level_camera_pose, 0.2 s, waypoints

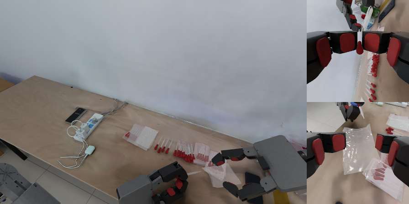R 283 654 258, -83 56 -1, -3 -2 100, 51. L 140 634 263, 88 9 46, 6 95 -30, 1. Base. Camera 804, 0 66 75, 100 1 0
R571663315417556499497498600051 L535658316588509546506595470001 B500500500

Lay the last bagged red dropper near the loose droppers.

R571663315417556499497498600041 L535658316588509546506595471000
